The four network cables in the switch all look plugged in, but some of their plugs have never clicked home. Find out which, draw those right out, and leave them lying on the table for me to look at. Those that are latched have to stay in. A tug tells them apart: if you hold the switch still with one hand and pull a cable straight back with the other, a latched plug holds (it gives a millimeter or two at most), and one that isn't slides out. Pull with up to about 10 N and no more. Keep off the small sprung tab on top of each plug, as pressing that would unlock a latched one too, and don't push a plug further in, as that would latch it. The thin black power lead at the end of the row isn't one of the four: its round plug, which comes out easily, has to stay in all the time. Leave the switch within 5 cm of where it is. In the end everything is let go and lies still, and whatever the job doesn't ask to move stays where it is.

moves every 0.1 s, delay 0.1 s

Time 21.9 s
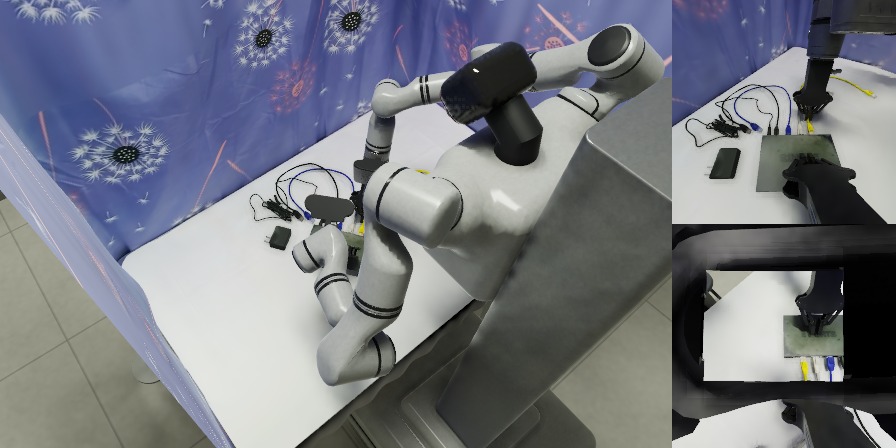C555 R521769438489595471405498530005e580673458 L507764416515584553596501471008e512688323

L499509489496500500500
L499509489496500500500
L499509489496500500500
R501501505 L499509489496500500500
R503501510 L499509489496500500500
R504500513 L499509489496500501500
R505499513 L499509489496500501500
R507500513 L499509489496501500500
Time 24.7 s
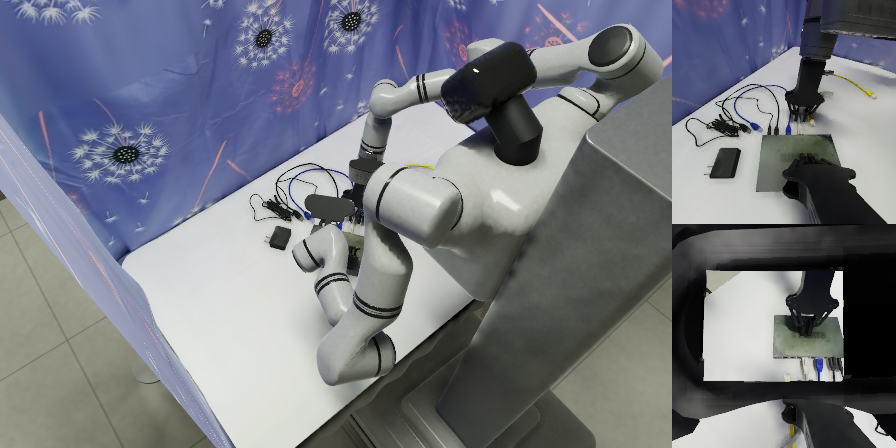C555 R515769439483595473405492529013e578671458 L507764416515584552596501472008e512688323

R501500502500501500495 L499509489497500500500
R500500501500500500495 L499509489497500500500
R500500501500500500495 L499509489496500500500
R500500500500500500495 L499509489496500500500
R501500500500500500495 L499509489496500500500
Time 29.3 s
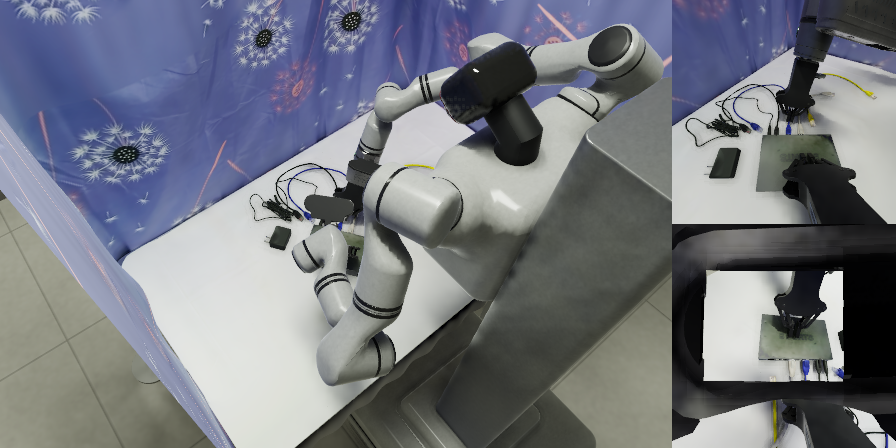C555 R508769441473593476406480529004e580670461 L507764416515584553596500472008e512688323

R502500505 L499509489496501501500
R502500505 L499509489496500500500
R502501505 L499509489496500500500
R501501505 L499509489496500500500
R501501505 L499509489496500500500
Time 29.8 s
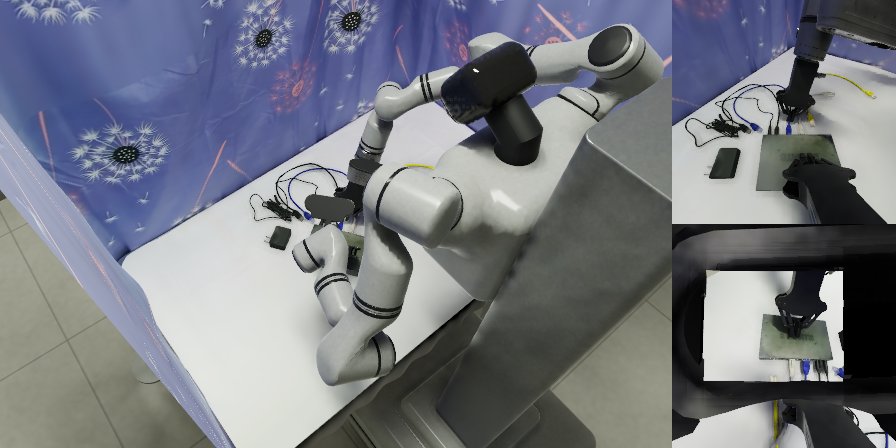C555 R508769441473593475406480529004e580670461 L507764416515584553596501472008e512688323

R501501505 L499509489496500500500
R501501505 L499509489496500500500
R501500504 L499509489496501500500
R500500504 L499509489496501500500
R498499497 L499509489496500500500
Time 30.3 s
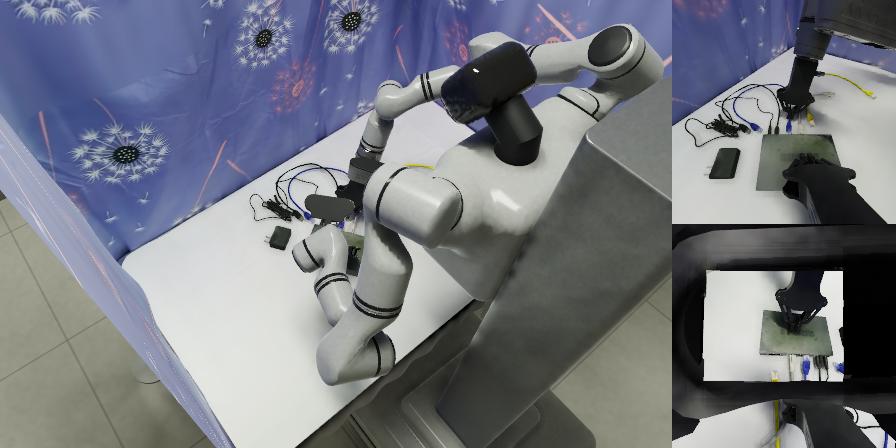C555 R509769443474594477406481529004e580670461 L507764416515584552596500471008e512688323

R497499496 L498509489496500501500
R497499496 L498509489496500501500
R498499496 L499509489497500500500
R498499496 L499509489497500500500
R498499497 L499509489496500500500
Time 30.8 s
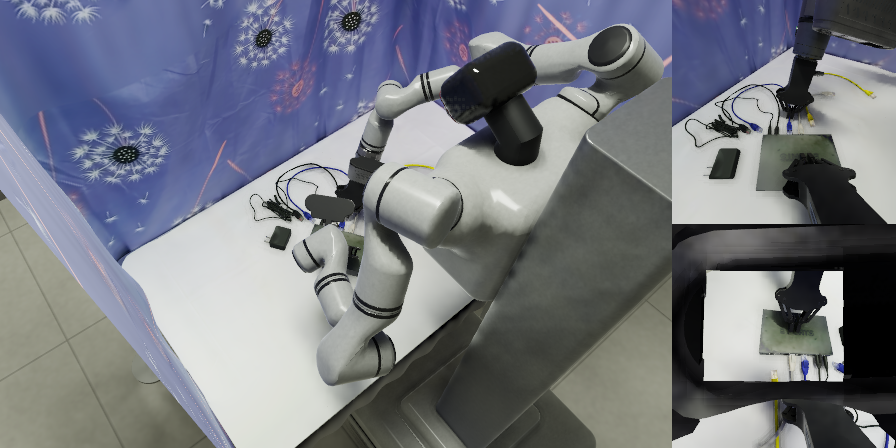C555 R509769443473594477406481529004e580670461 L507764416515584553596501471008e512688323

R499499497 L499509489496500500500
R499499497 L499509489496500500500
R501499503 L499509489496500500500
R503500508 L499509489496500500500
R505500513 L499509489496501501500
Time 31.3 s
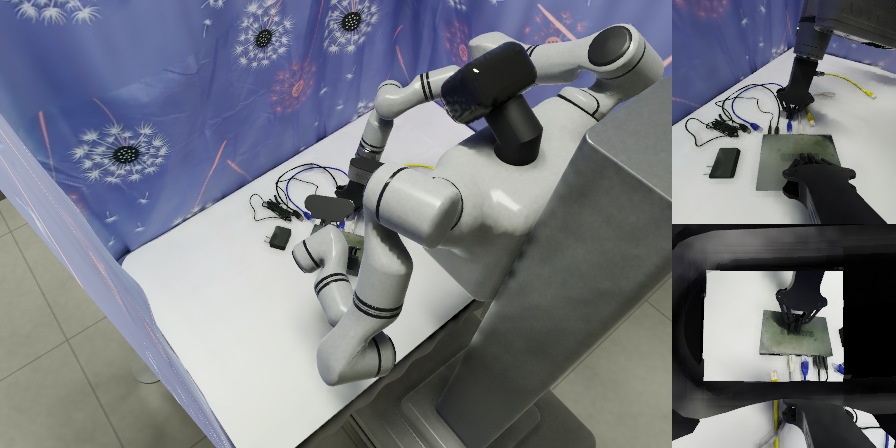C555 R509769443473593476406480528004e580670462 L507764416515584553596500472008e512688322

R507501518 L499509489496501501500
R509502522 L499509489496500500500
R510502522 L499509489496500500500
R507502516501501499514 L499509489496500500500
R504502511501501499511 L499509489496500500500
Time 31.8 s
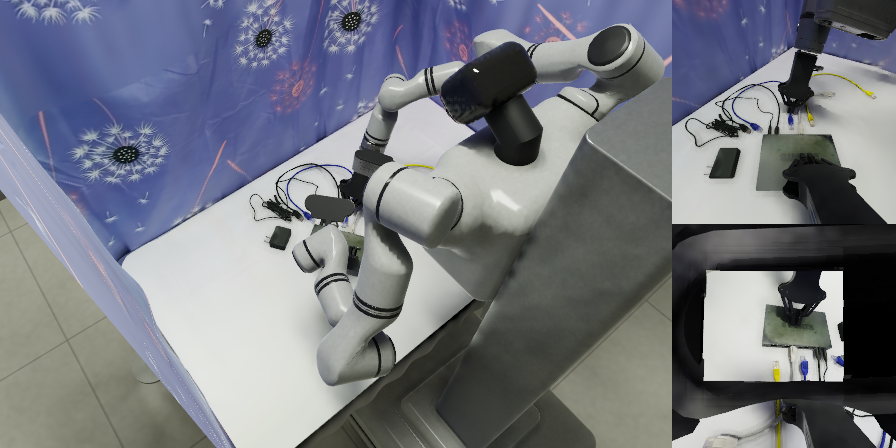C555 R511769448473593475406480528005e582670463 L507764416515584553596501472008e512688323

R503501507501501499507 L499509489496500500500
R502501506 L499509489496501500500
R502501506 L499509489496501500500
R503501506 L499509489496500500500
R502491504 L499509489496500500500
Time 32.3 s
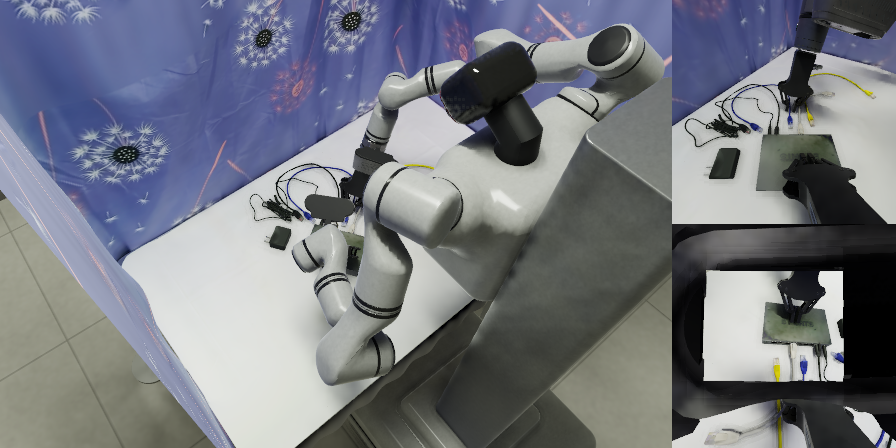C555 R512769449473593475406481529014e583670464 L507764416515584552596500471008e512688323

R501481503 L499509489496500500500
R493484497502500502500 L499509489496500501500
R487491492503500504500 L499509489496500501500
R483496486502499506500 L499509489497500500500
R482499485502500506500 L499509489497500500500
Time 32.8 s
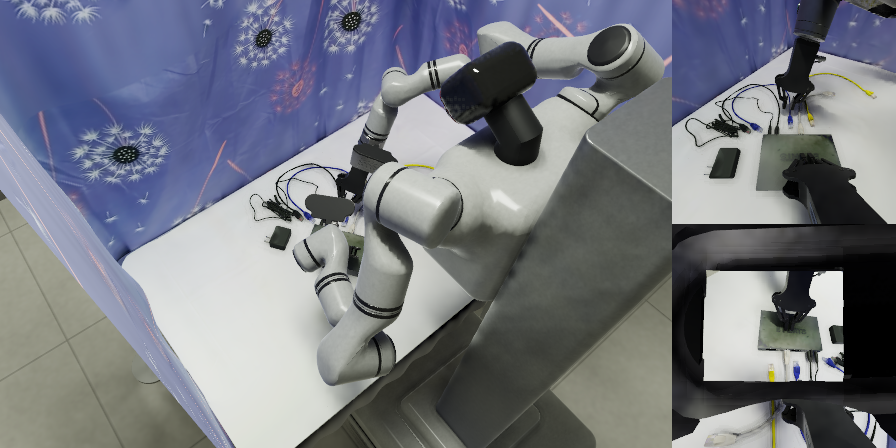C555 R508763447469592477407477530014e584668466 L507764416515584552596501471008e512688323

R489501488501500503500 L499509489496500500500
R492506492501499502500e493499495 L499509489496500500500
R492510496 L499509489496501500500
R492507496500500502500 L499509489496501500500
R495507497 L499509489496500500500
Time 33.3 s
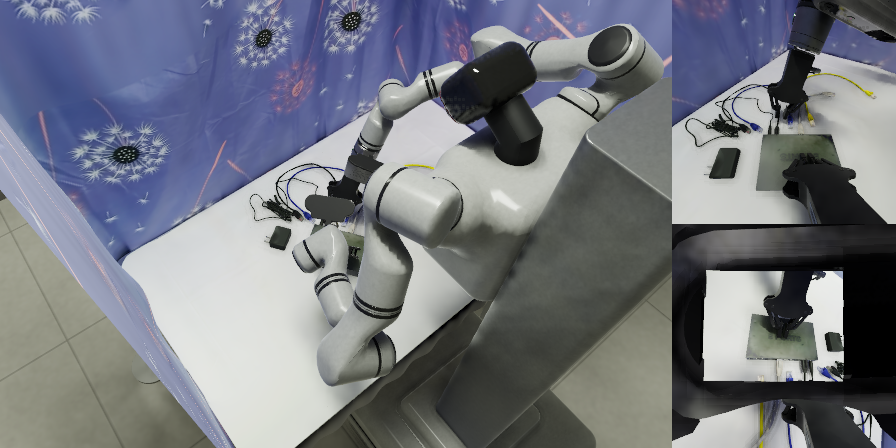C555 R502765443465591479409471529014e581669464 L507764416515584553596501471008e512688322

R498508500 L499509489496500500500
R499508500 L499509489496500500500
R498507499 L499509489496500500500
R498505500 L499509489496500500500
R498502499500500500495 L499509489496500500500
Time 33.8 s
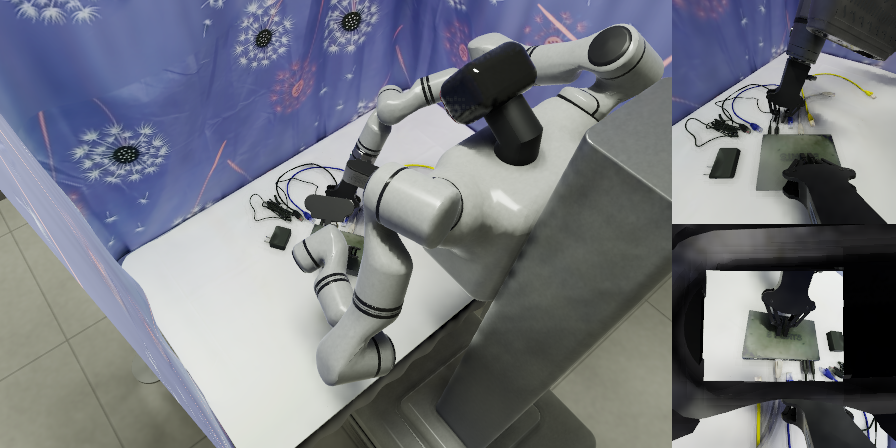C555 R501769443464591479409471529014e580671461 L507764416515584552596500472008e512688323

R499500499500500500495 L499509489496500501500
R499500499500500500495 L499509489496500501500
R500500500500500500495 L499509489496501500500
R500500500500500500495 L499509489496501500500
R500500500500500500495 L499509489497500500500
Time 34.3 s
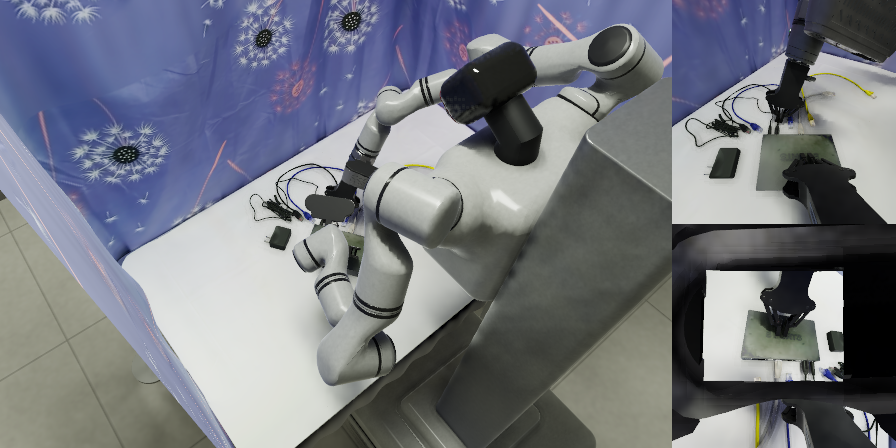C555 R501769443464591479409471529004e579671460 L507764416515584552596501471008e512688323

L499509489497500500500
L499509489496500500500
L499509489496500500500
R500500500500500500509 L499509489496500500500
R501500501 L499509489496500500500
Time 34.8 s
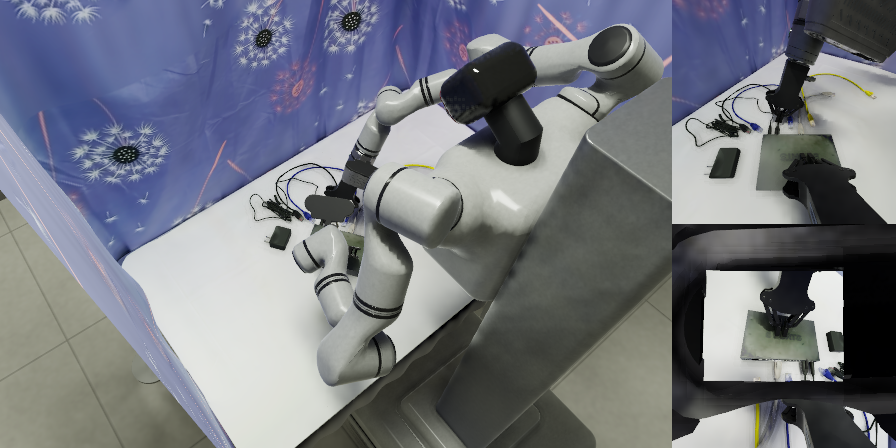C555 R501769443464591479409471529003e579670461 L507764416515584553596501472008e512688322

R501500503 L499509489496501500500
R501500504e498495503 L499509489496501500500
R502501505e498494504 L499509489496500500500
R501500505 L499509489496500500500
R501500504 L499509489496500500500
